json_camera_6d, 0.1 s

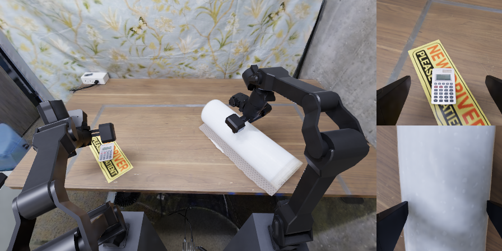R 214 2 695, -9 57 82, 81 -43 39, 86. L -342 38 630, -15 -1 99, 97 -18 14, 86. Camera 623, -1 -68 -73
{"right": {"position": [0.214, 0.002, 0.695], "rotation": [-0.573, -0.700, 0.427, 0.815, -0.431, 0.388], "gripper": 0.086}, "left": {"position": [-0.342, 0.038, 0.630], "rotation": [-0.177, -0.984, -0.031, 0.974, -0.179, 0.142], "gripper": 0.086}}

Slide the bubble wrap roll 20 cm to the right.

{"right": {"position": [0.231, 0.006, 0.696], "rotation": [-0.573, -0.692, 0.440, 0.816, -0.428, 0.389], "gripper": 0.086}, "left": {"position": [-0.342, 0.027, 0.619], "rotation": [-0.177, -0.984, -0.015, 0.973, -0.177, 0.145], "gripper": 0.086}}
